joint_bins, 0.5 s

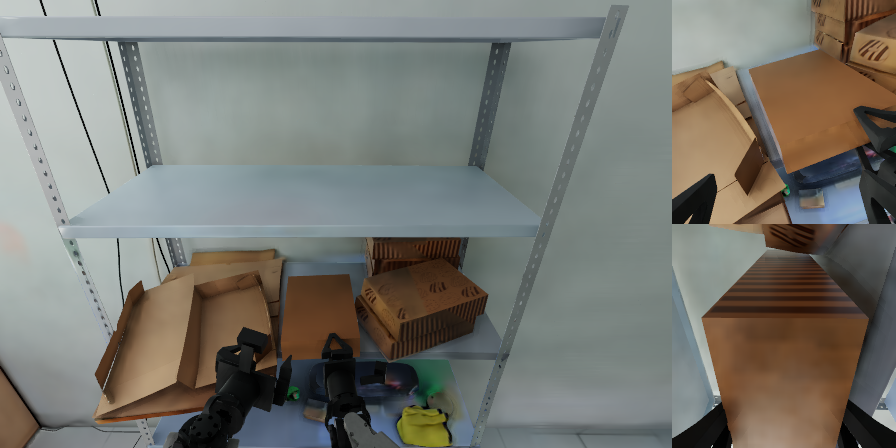R joints -14 -1 34 78 -99 23 0, 706 66 41, 99 16 -2, -2 0 -100, 58. L joints -6 7 -1 -119 -5 35 15, 595 195 143, 95 -21 -25, -25 -96 -14, 88. Torso joints -39. Base. Head 0 28. Camera 147 61 664, 88 0 -47, 0 -100 0

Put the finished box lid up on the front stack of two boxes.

125 118 131 182 140 136 75 155 128 128 128 128 128 128 128 249 128 128 128 128 128 128
